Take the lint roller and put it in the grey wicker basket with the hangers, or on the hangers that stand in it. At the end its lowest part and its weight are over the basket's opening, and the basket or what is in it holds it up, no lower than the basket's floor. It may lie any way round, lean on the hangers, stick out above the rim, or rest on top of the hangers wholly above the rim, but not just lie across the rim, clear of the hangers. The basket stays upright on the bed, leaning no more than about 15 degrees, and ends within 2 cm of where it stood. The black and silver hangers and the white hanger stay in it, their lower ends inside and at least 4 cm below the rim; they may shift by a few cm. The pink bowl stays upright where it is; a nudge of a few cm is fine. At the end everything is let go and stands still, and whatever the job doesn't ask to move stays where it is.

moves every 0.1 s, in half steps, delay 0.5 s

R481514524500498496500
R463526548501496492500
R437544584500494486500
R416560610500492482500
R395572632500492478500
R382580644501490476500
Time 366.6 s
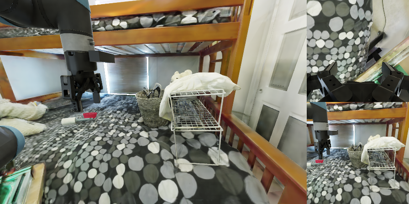C518 R449538335498600500491499400085

R371584653501490474500
R366586657501490474500
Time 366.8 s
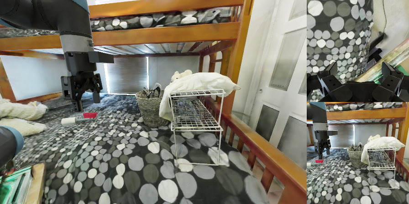C518 R447539338500600500492500400085

R362586658501490474500
R358586660499490474500
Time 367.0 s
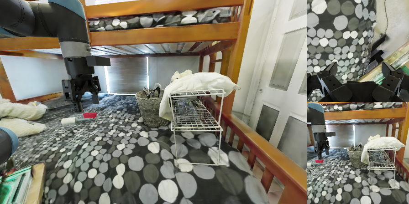C518 R442543346504600500494500400085

R356586658499488472500
R354584657499488472500
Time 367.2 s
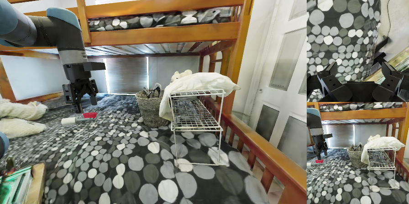C518 R435547355510600500496500400085

R352584657499488472500
R350580657501488472500
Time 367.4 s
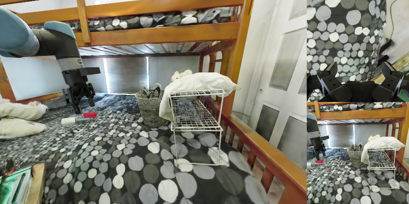C518 R428552364515599500498501400085

R350578657501488472500
R349576655501488472500
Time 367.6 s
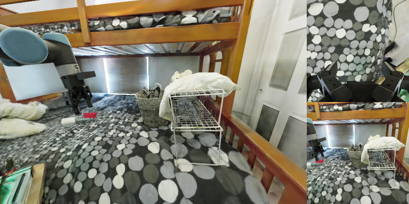C518 R420557374521598501500501400085

R347576654501488472500
R345574652501490472500
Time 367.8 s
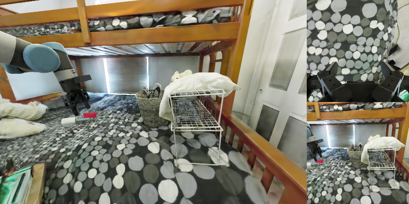C518 R411562384527596501503500400085

R343574652501490472500
R341572650501490472500
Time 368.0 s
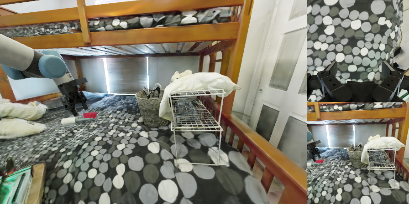C518 R402566393532595502505500400085

R339572648499488472500
R338570645499488472500
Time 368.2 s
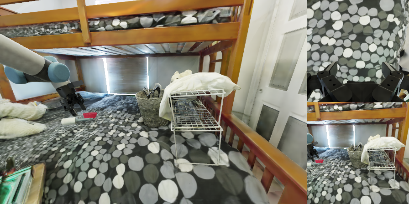C518 R394570403538593503508500400085

R334570641499488470500
R332568639499488470500
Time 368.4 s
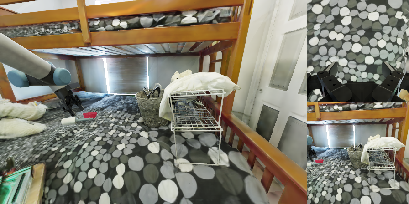C518 R385574412543590504510499401085

R329568634499488470500
R325566632499488472500
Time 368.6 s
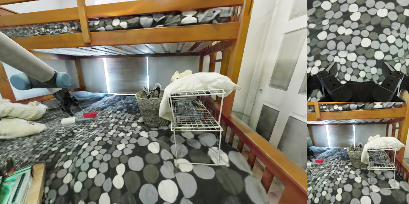C518 R375578422548588505512499401085

R322566626499488472500
R318564621499488472500
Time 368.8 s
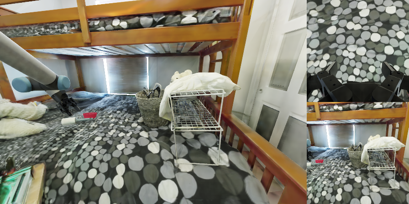C518 R366582431553585506514498401085

R313564613499488472500
R310562604499488472500
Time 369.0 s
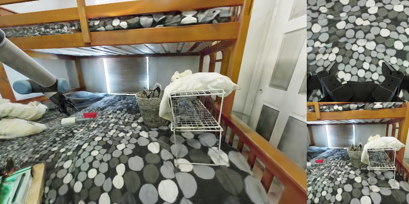C518 R356586439558581508517497401085

R313558589501490472500
R319554573501490474500
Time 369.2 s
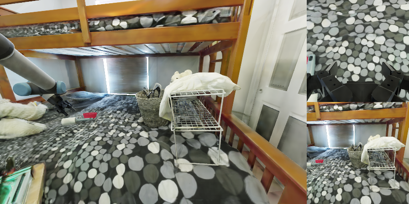C518 R345590448562578509519496402085

R337546553501492476500
R355540535500492480500
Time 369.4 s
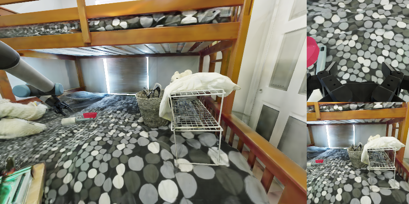C518 R334593455566574511521495402085

R397530519500494486500
R435522509499496490500
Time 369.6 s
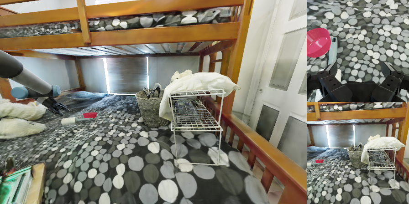C518 R323596462570570512523494403085

R464514502499498494500
R484510498
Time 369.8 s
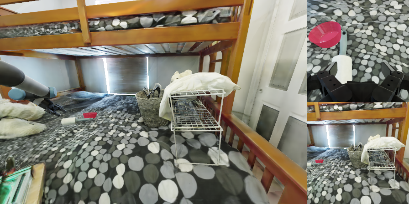C518 R312599467574566514524493403085

R492508497
R496508498
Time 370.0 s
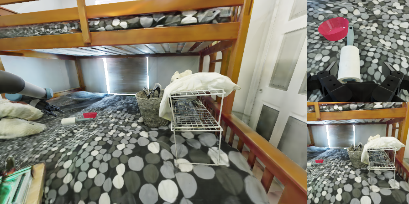C518 R304601469576563515526492404085

R498508498
R500506498
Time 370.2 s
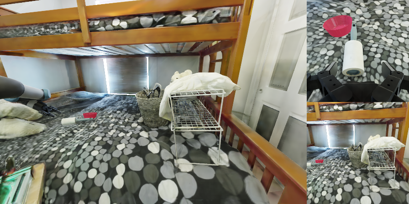C518 R300602469577562516526492404085

R500504498
hold
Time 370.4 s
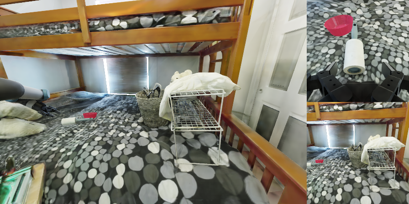C518 R300602469577562516526492404085

hold
hold
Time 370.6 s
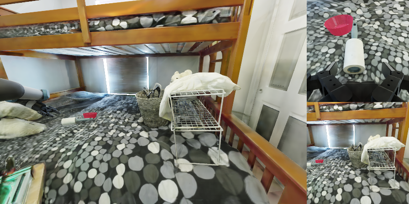C518 R299602469577561516526491404085

R509520507500498502500
R515540512
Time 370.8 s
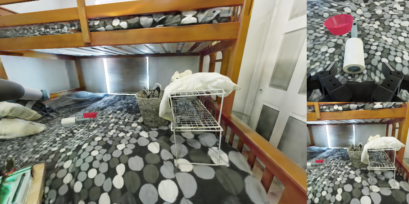C518 R299603469578561516526491404085

R524560519500496502500
R534576524500494502500
R538576524
R542572523
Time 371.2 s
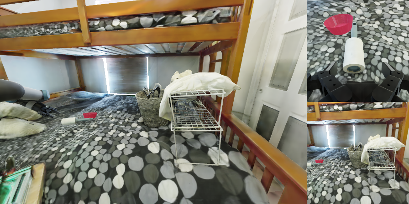C518 R299603469578561516526491404085

R538560518
R537548514
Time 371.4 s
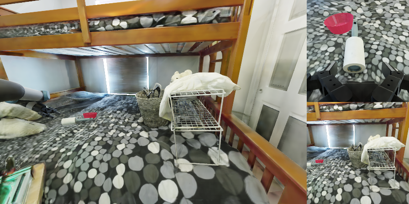C518 R300605470577562516527491404085

R533540512
R531534509
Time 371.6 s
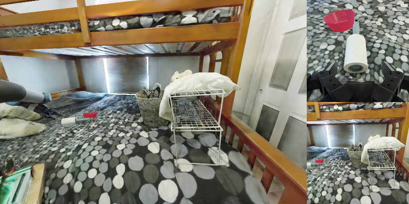C518 R302610471577562517528492404085

R523524507
R517518506
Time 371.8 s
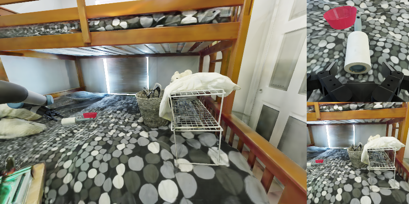C518 R304614472576562518529492405085

R512510503
R508506503
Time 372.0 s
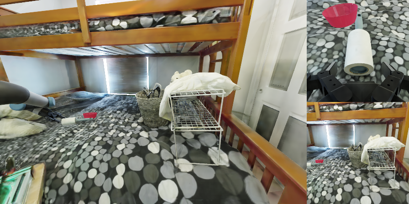C518 R306617473576562518529492405085

R506504503
R506504501
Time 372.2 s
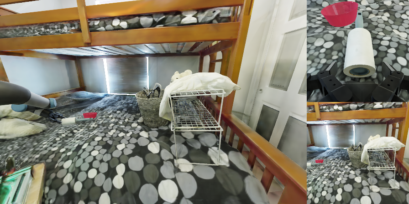C518 R307619474576562518529492405085

R506502501
R504502500
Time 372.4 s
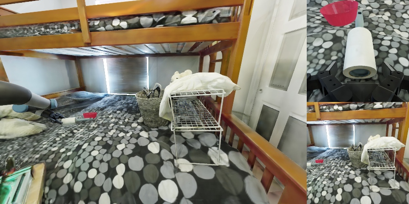C518 R308619474576562518529492405085

hold
hold
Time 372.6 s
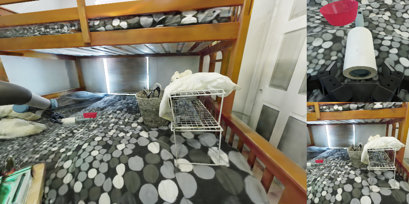C518 R308620474576562518529492405085

hold
hold
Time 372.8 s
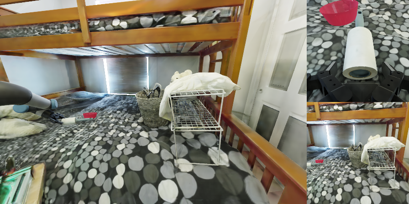C518 R308620474576562518529491405085

R498498500500500500460
R498498500500500500460
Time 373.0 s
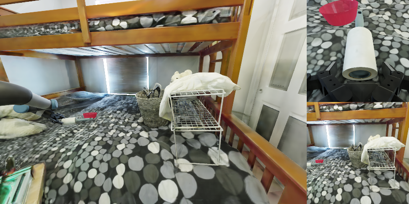C518 R309620474576562518529491405085

R498498500500500500460
hold
R498498500500500500460
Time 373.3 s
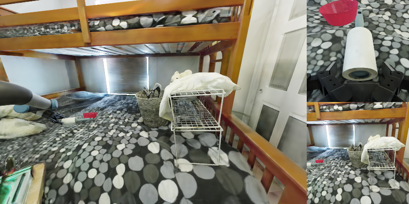C518 R309620474576562518529491405085

R498498502500500500460
R498498502500500500460
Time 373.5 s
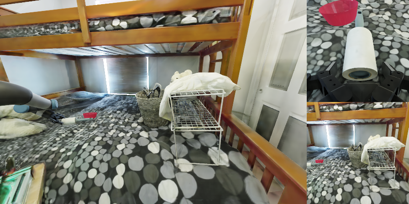C518 R309620474576562518529491405085

R498498502500500500460
hold
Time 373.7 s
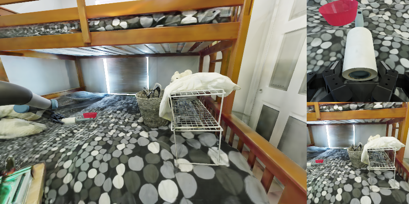C518 R309620474576562518529491405060

hold
hold
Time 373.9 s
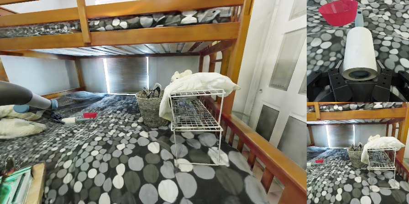C518 R309620474576562518529491405059

hold
hold
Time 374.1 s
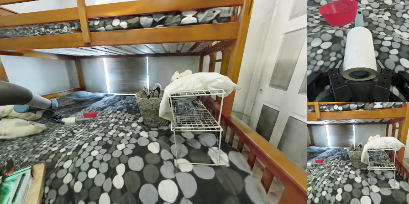C518 R309620474576562518529491405059

hold
hold
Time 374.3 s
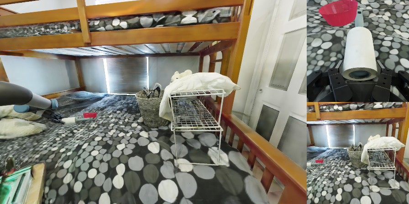C518 R309620474576562518529491405059

hold
R505486494
R507472489
R518444478
R530420467
R555394456506502503490
R580378444510504503490
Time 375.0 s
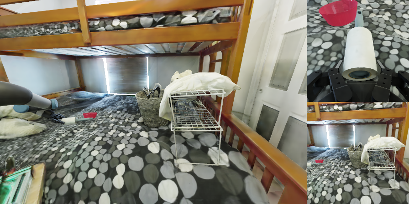C518 R309620474576562518529491405059

R611366440525514507490
R634360434539522510460
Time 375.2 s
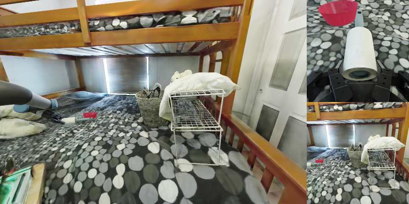C518 R309619473577562517529491405059

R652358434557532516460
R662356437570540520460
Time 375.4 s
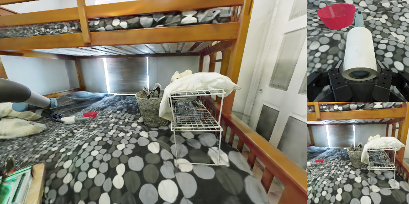C518 R311614471577562517529491405059

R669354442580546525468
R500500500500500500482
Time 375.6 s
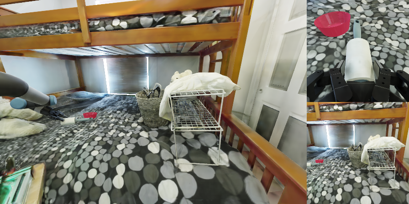C518 R316607468576562518528493404049

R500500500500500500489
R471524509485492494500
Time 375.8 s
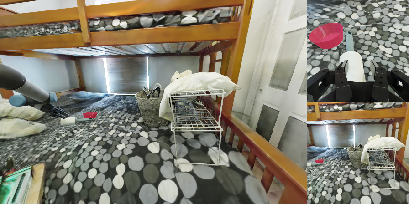C518 R324599464576562520524502403032

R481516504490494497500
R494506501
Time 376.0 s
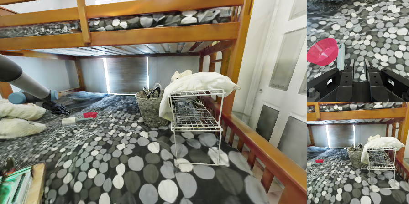C518 R333591460575562523515518403010

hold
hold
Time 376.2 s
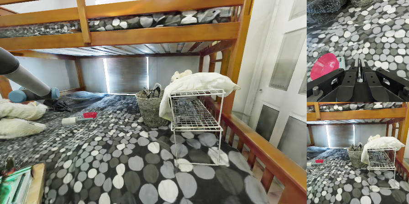C518 R335589460574562524512522403001

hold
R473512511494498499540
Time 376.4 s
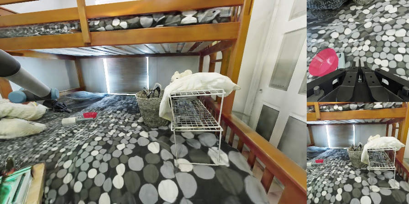C518 R333591460575562523514519403001

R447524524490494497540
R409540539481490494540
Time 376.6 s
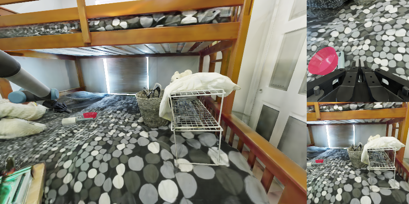C518 R333591460575562523515518403001

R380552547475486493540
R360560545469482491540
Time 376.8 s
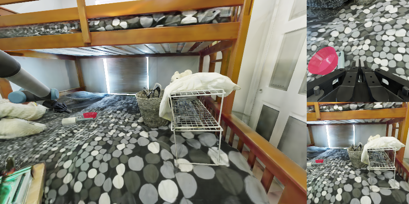C518 R333591460575562523515518403001

R351564540465480490540
R361558525465480490540
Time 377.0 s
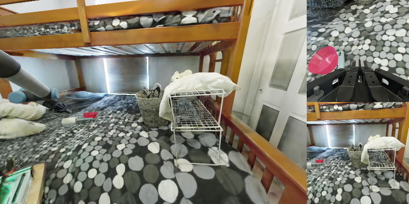C518 R332592461575563523515517403001

R372552510463480490540
R409538502473484493535
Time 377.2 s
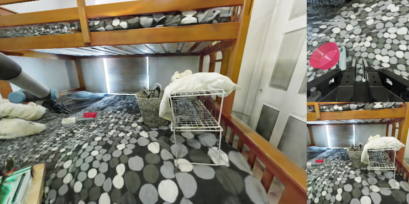C518 R326594464575562522518512402026

R442524498480490496522
R468514497490494497509
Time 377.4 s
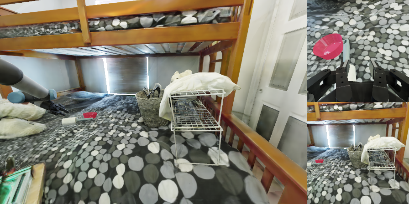C518 R317598467575562520522506403041

R484508498494498499500
R492504499
